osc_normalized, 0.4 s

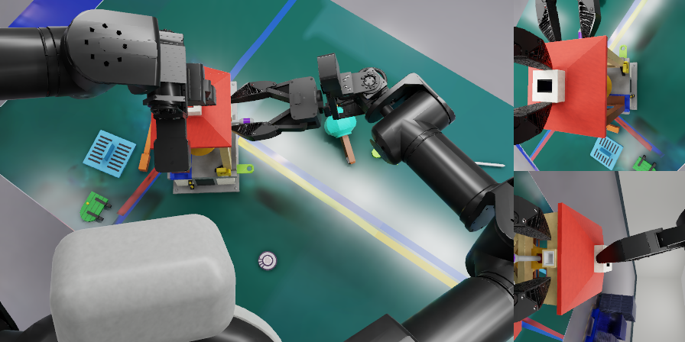R 446 -42 254, -10 96 -26, 100 10 0, 49. L 439 31 317, 26 3 -97, -9 100 1, 42. Camera 78 -111 1114, 29 2 -96, 6 -100 0

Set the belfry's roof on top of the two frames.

[0.000, 0.000, 0.000, 0.000, 0.000, 0.000, -0.07, -0.005, 0.006, -0.009, 0.000, 0.000, 0.000, 1.00]
